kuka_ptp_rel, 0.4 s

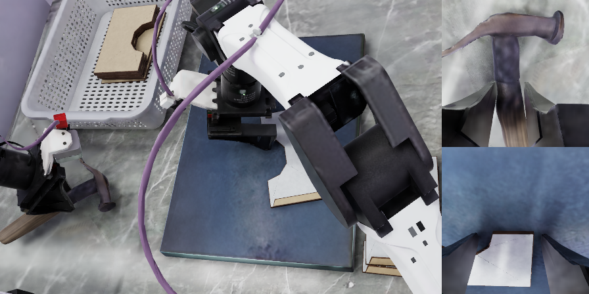R joints 38 138 122 -68 -16 -61, 365 10 41, -9 29 -95, 98 18 -3, 71. L joints 19 87 50 -54 28 78, 233 339 43, 15 -44 -89, -86 -50 10, 30. Camera -19 -189 717, 43 33 -84, 13 -95 -30

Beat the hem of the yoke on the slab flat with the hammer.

R: GRIP(71.8)
L: PTP_REL {A1 0.03, A2 2.24, A3 -1.01, A4 2.07, A5 0.04, A6 -0.10}
L: GRIP(0.0)
